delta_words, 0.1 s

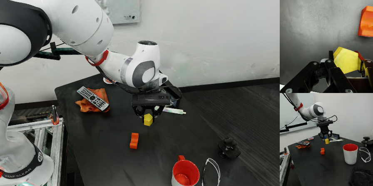R 37 710 491, 3 97 -25, -100 3 -1, 40. Camera 784, 0 74 67, 100 0 0

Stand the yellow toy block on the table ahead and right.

R left 6 up 6 near 2 ccw 1 tipleft 2 close 39
